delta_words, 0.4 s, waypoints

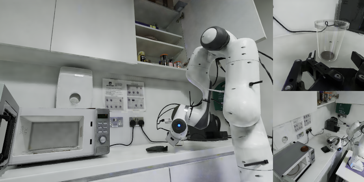R 287 52 1035, 23 19 95, 97 0 -24, 88. Camera 124, 1 -27 96, 100 5 0

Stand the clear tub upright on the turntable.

R right 10 down 25 away 52 tipnear 1 ccw 2
